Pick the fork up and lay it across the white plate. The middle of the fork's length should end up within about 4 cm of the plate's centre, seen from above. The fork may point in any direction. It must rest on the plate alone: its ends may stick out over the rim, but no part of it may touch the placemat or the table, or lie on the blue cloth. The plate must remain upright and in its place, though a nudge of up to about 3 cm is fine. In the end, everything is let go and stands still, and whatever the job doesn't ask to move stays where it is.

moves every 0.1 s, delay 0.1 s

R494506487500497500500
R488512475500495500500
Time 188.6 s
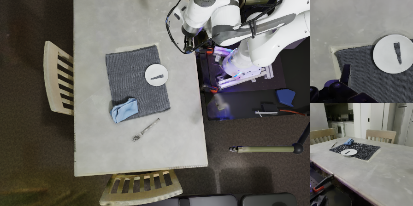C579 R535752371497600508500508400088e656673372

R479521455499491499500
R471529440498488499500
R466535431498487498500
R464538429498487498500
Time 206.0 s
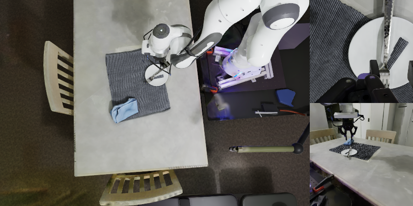C579 R507808366501600501564500423036e598668370

R499497499
R499498499
R499498499
hold
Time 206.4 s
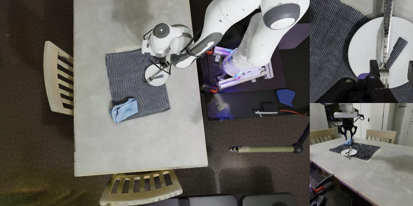C579 R507807366501600501564500423036e598667370

hold
hold
hold
hold
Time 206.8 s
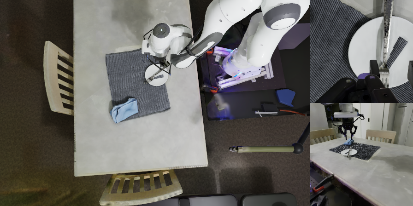C579 R507807366501600501564500423036e598667370

hold
hold
hold
hold
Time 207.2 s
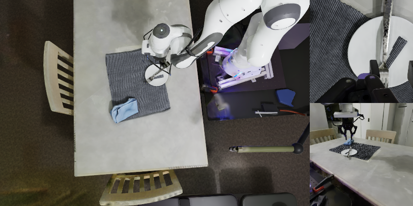C579 R507807366501600501564500424036e598667370

hold
hold
hold
hold
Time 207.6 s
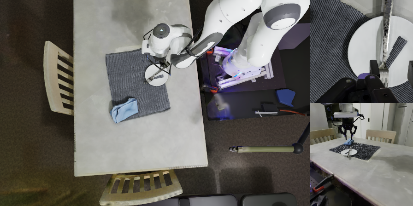C579 R507807366501600501564500424036e598667370

done
